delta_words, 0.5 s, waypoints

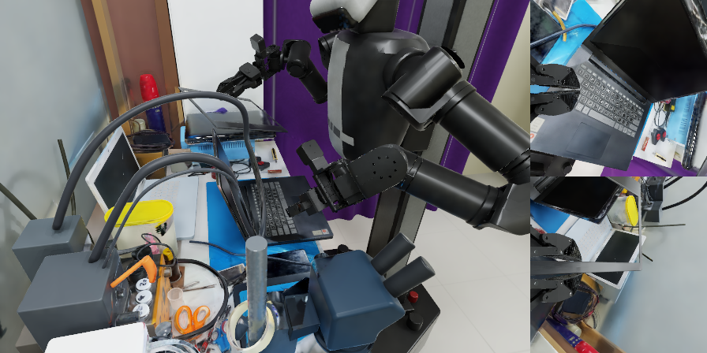R -159 365 1116, -77 38 -51, -62 -27 74, 20. L 70 562 709, -44 72 53, 77 0 64, 0. Camera 665, 0 53 85, 100 0 0

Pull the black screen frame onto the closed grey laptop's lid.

R right 2 down 26 away 108 tipnear 7 cw 23 tipright 16 close 20 L up 1 away 1 tipaway 0
